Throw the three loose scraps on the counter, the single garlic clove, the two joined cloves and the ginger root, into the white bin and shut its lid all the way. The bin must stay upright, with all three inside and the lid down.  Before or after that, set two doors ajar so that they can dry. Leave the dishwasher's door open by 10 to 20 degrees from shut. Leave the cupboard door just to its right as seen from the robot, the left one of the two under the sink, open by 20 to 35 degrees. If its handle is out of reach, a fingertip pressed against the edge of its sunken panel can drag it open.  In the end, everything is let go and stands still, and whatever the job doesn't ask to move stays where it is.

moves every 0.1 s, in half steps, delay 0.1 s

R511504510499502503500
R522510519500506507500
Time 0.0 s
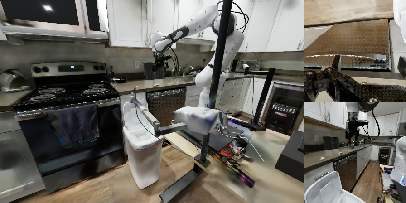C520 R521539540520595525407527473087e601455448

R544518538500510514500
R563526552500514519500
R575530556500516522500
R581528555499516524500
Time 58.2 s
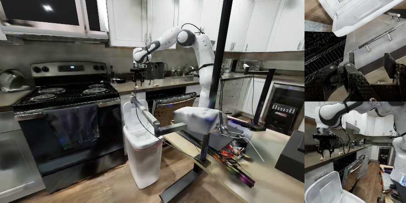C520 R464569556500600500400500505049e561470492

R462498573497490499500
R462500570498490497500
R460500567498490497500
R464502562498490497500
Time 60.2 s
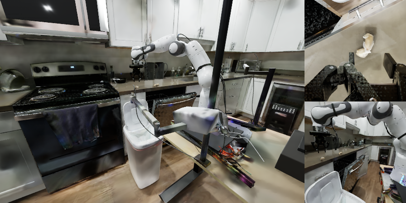C520 R457563580500600501400500499049e551485505

R486510497
R491504497
R496498498
R499496498
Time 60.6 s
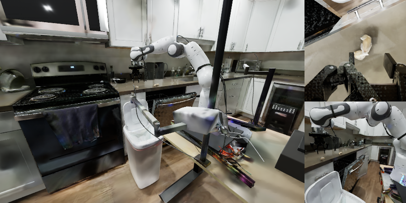C520 R456566580500600500400500496049e550487506

R502496499
R503498498
R503500498
R503500498
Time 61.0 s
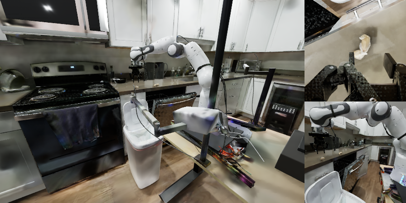C520 R455565580500600500400500496049e550487506

R503500498
R503500498
R503500498
R503500498
R502510496501496497500
R503522493501494497500
R502544492502488499500
R500564493502484499500
R497574499503488501500
R493576504504492502500
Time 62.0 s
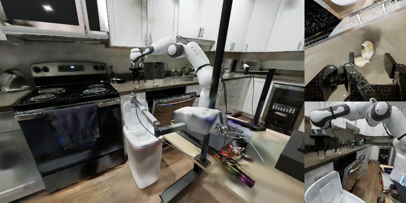C520 R456572578502600498400502490049e549488506

R491562508505496504500
R491548508505496504500
R491530508505498504500
R491520508505498504500
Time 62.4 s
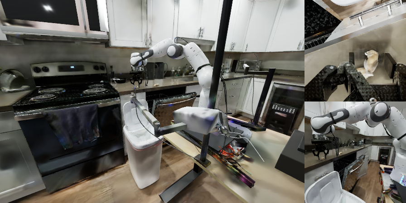C520 R457580578502600498401502489049e549489506

R489512509505498504460
R489508509505498504460
R489506509505498504460
R489506509505498504465
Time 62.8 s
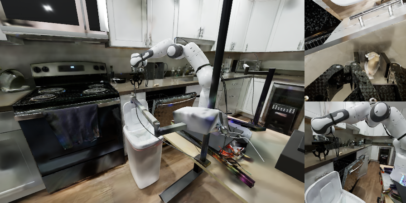C520 R457581578502600498401502489025e548489506

R489506509505498504475
R489506509504498502483
R493506507504500502483
R494506506503500501483
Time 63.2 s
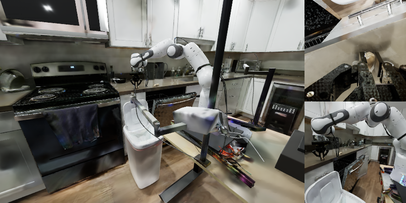C520 R456581578501600499401500488017e548489506

R496504505
R498504501
R498504501
R498504501
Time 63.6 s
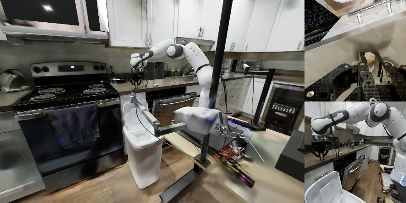C520 R455581579501600500401501488017e548489506

R500492500
R501482497
R503450493
R507418488
R509404485
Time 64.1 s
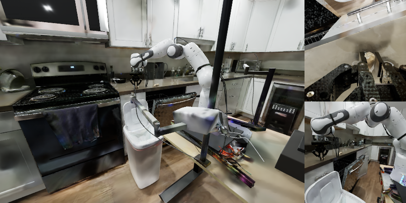C520 R454579579500600501401500487017e549488506

R517400482
R519424481
R518450484
R517470486495502496490
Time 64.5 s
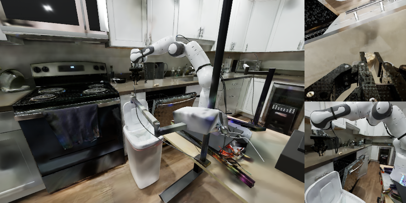C520 R454569578498600502401499487017e550486505

R517480486495502496490
R516482487495502496490
R516482487495502496490
R512482490
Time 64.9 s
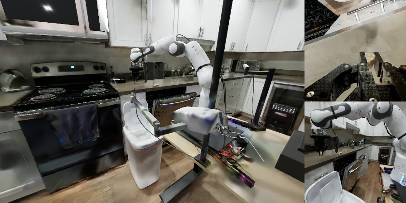C520 R455569578500600501401500487017e551485504

R509482492
R504488495
R499494496
hold
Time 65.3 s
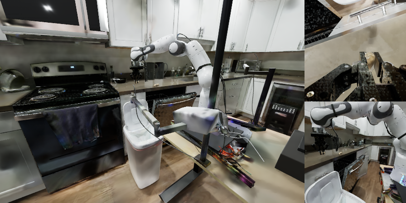C520 R457566577501600500401501488017e551484504

R497504499
R497506499
R497506499
R498506501
R498506501
R497506499
R497504499
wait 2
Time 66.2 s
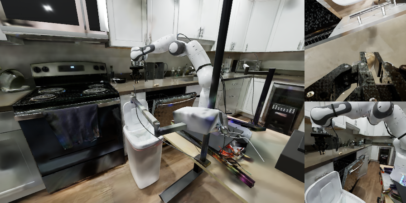C520 R457566576501600500401501488017e551484504

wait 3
R502504489
R506506477500502500490
R514512448500506500490
R522514424502508499490
R527512413502508499490
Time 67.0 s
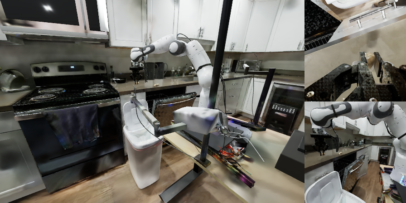C520 R457569572501600498400501490017e552482502

R534510402502508499490
R540508400502508499490
R543510398503508501490
R537504425501506502490
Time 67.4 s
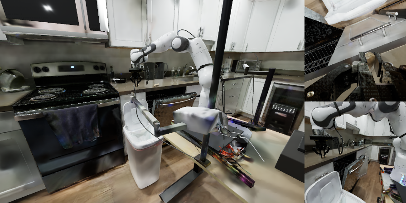C520 R459572561503600497400502493017e555477498

R539506424501506502490
R538506423501508502490
R538512411501508502490
R530506428504506502490
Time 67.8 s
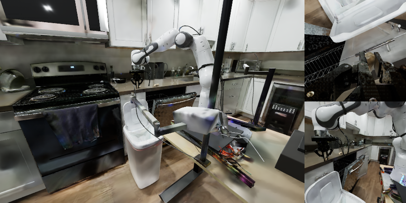C520 R463575548503600496400503497017e559471492

R530510425504506502490
R532514424504506502490
R534518420501508502490
R535528415501508502490
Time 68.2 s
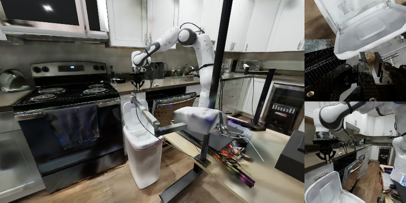C520 R466579537504600495400504500017e562468488

R535534415501508502490
R532534422501508502490
R531540427502508503490
R529544431502508503490
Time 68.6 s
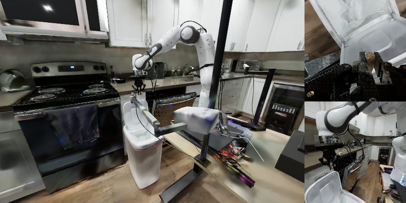C520 R470585527505600494400506504017e563466485

R527542439502508503490
R524550441502508503490
R522556445502506503490
R519556449502506503490
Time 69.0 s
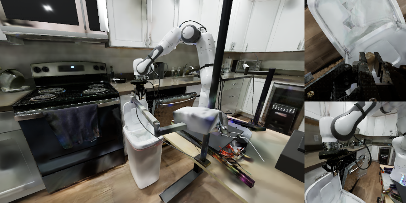C520 R474595517506600493401506508017e563465483

R517566456501506502490
R512574459499506503490
R508580464499506503490
R505586468499506503490
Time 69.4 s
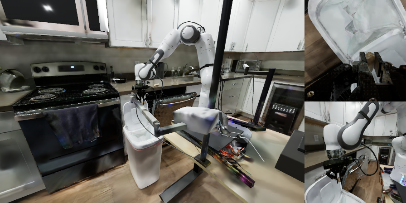C520 R477604511506600493401507511017e561466483

R505590471
R501592473501506502490
R499566479
R497568481
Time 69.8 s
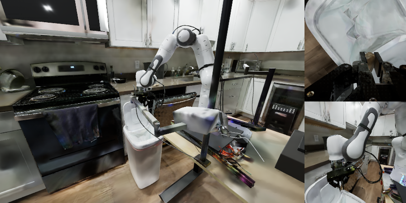C520 R479617507506599492401507514017e556470485

R498570482502502503490
R500582481502504503490
R498564487
R500566486
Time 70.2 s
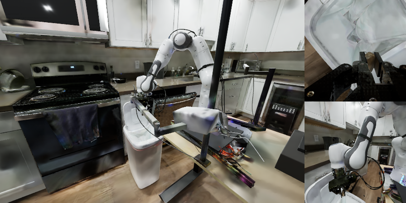C520 R480628503506599491402507516017e550475487

R497562488501502502490
R497560488
R495556492
R491548494504502502490
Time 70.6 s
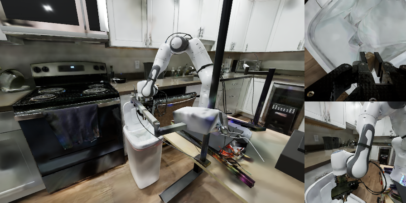C520 R482638500506599490402508517017e545481488

R487532499
R486526500e483520504
R487520502e486518504
R488520503
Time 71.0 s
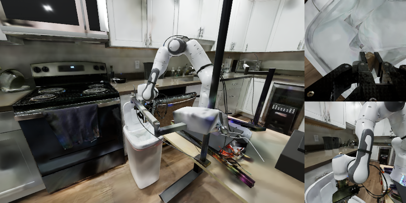C520 R483643499506599490402508519017e543484489

R489520502
R488520500502498503490
R488520500
R488518500
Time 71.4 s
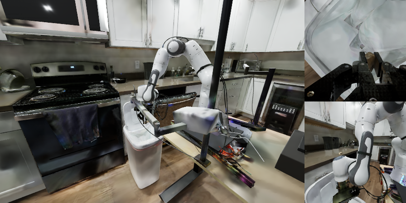C520 R483646499506599490402508520017e541486490

R487512502504498502531
R487508502504498502531
R485504503504498502530
R485500503504498502520
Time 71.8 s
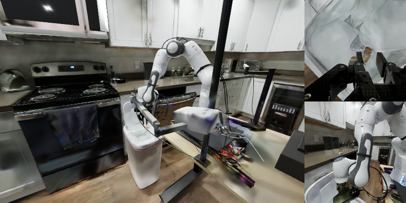C520 R483647498506599489402508520037e541487490

R485500503504496502510
R488500503
R489502502
R494502502
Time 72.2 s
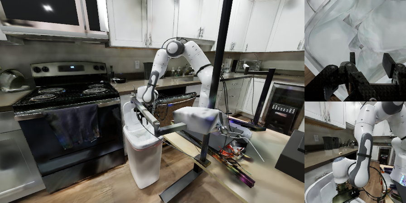C520 R482647498506599490402508519047e540487490

R497502502
hold
R501500504
R502500503
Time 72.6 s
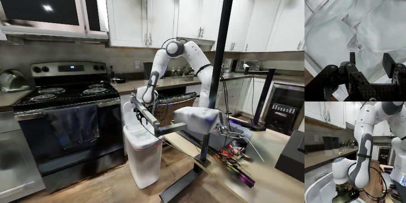C520 R481648498505599491402507519047e540488490

R502500503
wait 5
R501486504
R501472509500502500500
R500432522501504502506
R499394532501506502506
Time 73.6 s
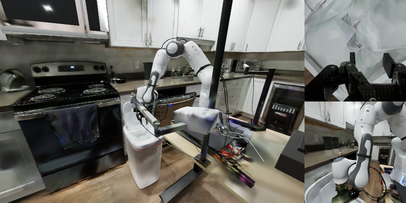C520 R480647500505600492402506519048e542486489

R503356538500508500509
R515334541501510497505
R522324538499510496509
R528324532498510497505
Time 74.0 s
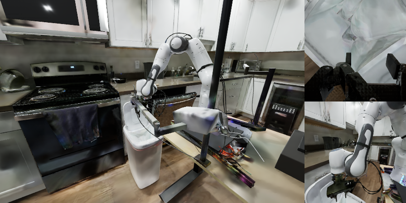C520 R477628508503600495403504523058e549477488

R530332531498512497508
R532340531496512498500
R535354539496510498506
R538364547496510498500
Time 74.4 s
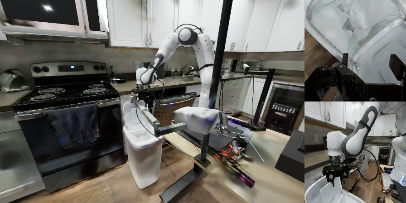C520 R477605515502600497404503528067e561467484

R540378558496508498505
R539388568494508499500
R540400576494506499500
R542410583493504500500
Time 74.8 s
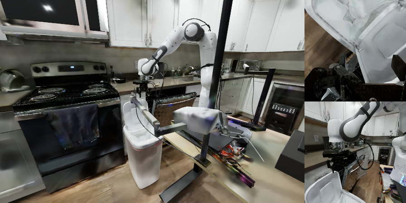C520 R481589527502600499406502534072e570462481

R541426581493504500500
R540440576493502500500
R535452565492500498500
R535460565492500498500
